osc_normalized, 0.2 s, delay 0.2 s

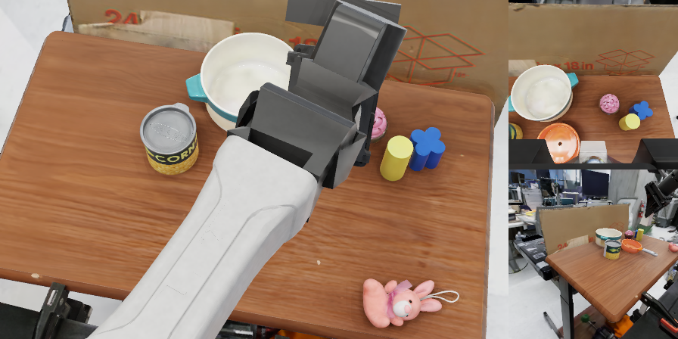R 534 -115 156, 68 2 -73, 7 -100 3, 28. Camera 158 -144 798, 44 12 -89, 27 -96 0

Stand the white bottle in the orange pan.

[0.014, 0.086, -0.092, 0.006, 0.027, 0.022, 0.42]
